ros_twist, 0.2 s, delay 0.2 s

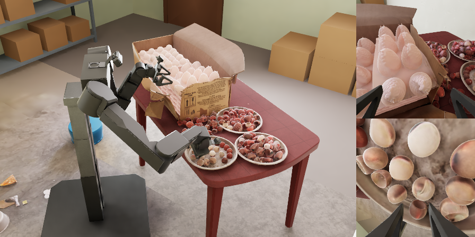R 450 -158 38, -8 34 -94, 18 -92 -35, 37. L 360 240 264, 93 1 -37, 0 -100 -1, 99. Camera 172 -1542 1217, 11 82 -56, 99 -13 0

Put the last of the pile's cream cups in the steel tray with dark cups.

right_twist: {linear: {x: 0.017, y: -0.009, z: 0.134}, angular: {x: -0.01, y: 0.00, z: -0.01}}
right_gripper: {position: 0.036}
left_twist: {linear: {x: 0.000, y: 0.000, z: 0.000}, angular: {x: 0.00, y: 0.00, z: 0.00}}
left_gripper: {position: 0.099}
